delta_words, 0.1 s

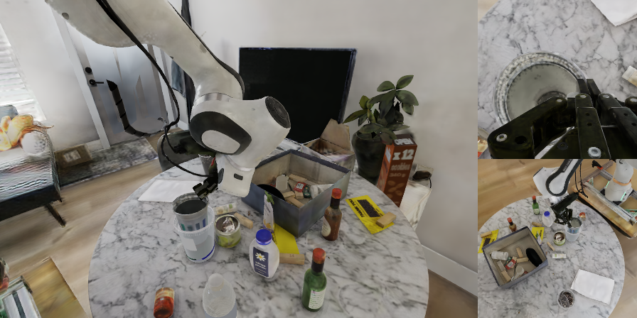R -125 389 522, -55 76 34, 63 12 77, 5. Camera 578, -3 48 88, 100 6 0

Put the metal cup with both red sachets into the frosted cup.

R right 2 down 1 away 2 cw 1 close 5
